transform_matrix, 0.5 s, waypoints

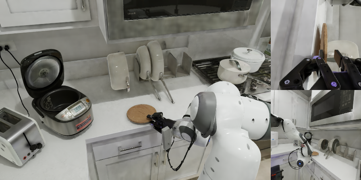R 587 -60 34, 80 57 -17, 14 10 98, 28. Camera -153 253 810, 78 -24 -58, -30 -95 0
matrix: -0.580 0.141 0.802 0.587 0.815 0.101 0.571 -0.060 -0.001 0.985 -0.174 0.034; gripper: 0.028

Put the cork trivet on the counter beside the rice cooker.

matrix: -0.583 0.293 0.758 0.559 0.813 0.206 0.545 -0.080 0.003 0.934 -0.358 0.040
